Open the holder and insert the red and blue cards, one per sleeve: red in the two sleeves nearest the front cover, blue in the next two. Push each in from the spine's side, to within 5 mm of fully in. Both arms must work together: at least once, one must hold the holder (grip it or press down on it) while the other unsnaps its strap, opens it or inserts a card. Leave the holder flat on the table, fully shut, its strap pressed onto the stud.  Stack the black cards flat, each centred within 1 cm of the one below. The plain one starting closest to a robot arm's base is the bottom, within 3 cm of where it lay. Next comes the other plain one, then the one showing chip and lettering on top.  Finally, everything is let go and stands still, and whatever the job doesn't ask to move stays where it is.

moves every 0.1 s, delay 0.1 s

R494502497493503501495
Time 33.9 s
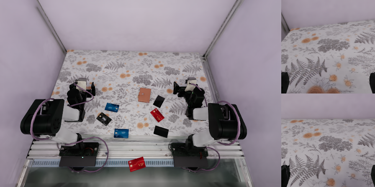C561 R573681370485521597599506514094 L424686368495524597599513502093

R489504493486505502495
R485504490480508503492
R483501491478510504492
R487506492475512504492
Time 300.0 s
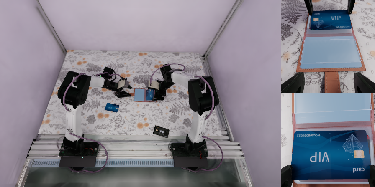C561 R528706362452588497505506600084 L491705361588546493493498400058

R498487506504501503500
R498492504502500503500
R498497503
R498500502
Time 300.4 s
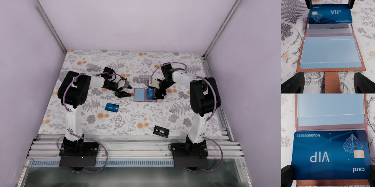C561 R528703363451587499506504600084 L491705361588546493493498400058

R498500502
R498501501
R498501501
R499502500
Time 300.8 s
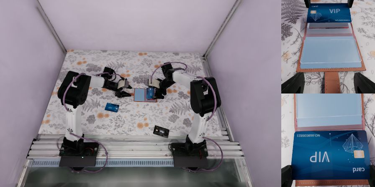C561 R528702363450587500506504600084 L491705361588546493493498400058

R499502500
R499503500
R500503500
R500503500
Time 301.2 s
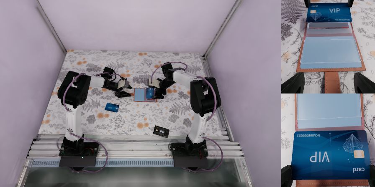C561 R528702363449586499506504600084 L491705361588546493493498400058

R500503500
R496505499501504497500 L505504499500499501500
R492507498501508495500 L511507498500498502500
R490509496502511493500 L515510497500497503500
R490510493501513491500 L516513496500497504500
R493508493501512491500 L512513498500496504500
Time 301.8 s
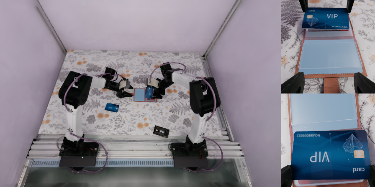C561 R526704364451587502511504599084 L494705360588547493493498400058

R497502498503509493500 L506510501500496503500
R502499501504507495500 L501509502500496503500
R503499500503505496500 L500511502500497502500
R503499498503503497500 L500514501500498502500
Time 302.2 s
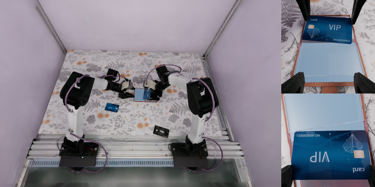C561 R523706363455589505518504598084 L496706360588548494495498400058

R502498498503502497500 L501515499
R502498497502502497500 L501518498
R502498497502502497500 L501518498
R502498496502502497500 L501516498
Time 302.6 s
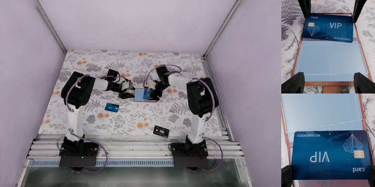C561 R523706363455589506519503598084 L496708361588548495495499400058

R502498496502502497500 L501514498
R502497497502501497500 L500511498
R500497499 L500509498
R500498501 L500510498
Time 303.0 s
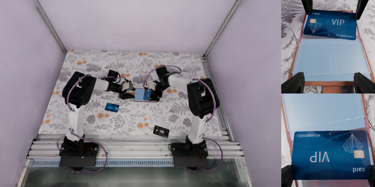C561 R524706362457590507520502598084 L497709361588548495495499400058

L500510498
L500509498
L500506499
L499504499
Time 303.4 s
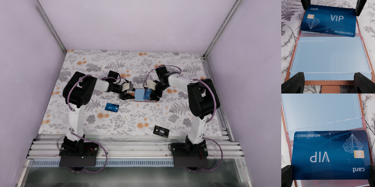C561 R524705363458590508520501598084 L497711360587548496496499400058

L499504499
L499504499
L499504499
L499504499
L499504499
L499504499
L499504499
L499504499
L499504499
R499502498 L499503499
R499503498499500499500 L499503499
R498505497 L499503499
R498506497499500498500 L500503499
